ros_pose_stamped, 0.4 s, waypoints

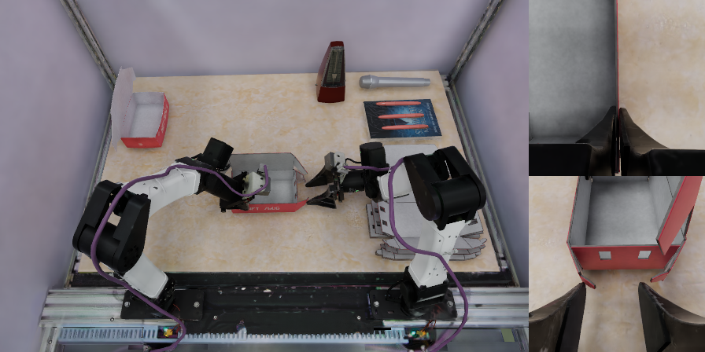R 295 -75 45, -1 98 -19, 100 1 -2, 49. L 253 102 52, 0 -64 -77, -100 0 0, 2. Camera -165 19 969, 49 3 -87, 0 -100 -4
right_pose: {position: {x: 0.2949, y: -0.0749, z: 0.0445}, orientation: {x: -0.549, y: -0.542, z: -0.442, w: 0.457}}
right_gripper: {position: 0.0493}
left_pose: {position: {x: 0.2528, y: 0.1023, z: 0.0520}, orientation: {x: 0.666, y: -0.663, z: 0.240, w: 0.243}}
left_gripper: {position: 0.0020}

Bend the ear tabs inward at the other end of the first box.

right_pose: {position: {x: 0.3005, y: -0.0768, z: 0.0457}, orientation: {x: -0.548, y: -0.546, z: -0.450, w: 0.447}}
right_gripper: {position: 0.0498}
left_pose: {position: {x: 0.2499, y: 0.1013, z: 0.0520}, orientation: {x: 0.665, y: -0.663, z: 0.237, w: 0.247}}
left_gripper: {position: 0.0000}
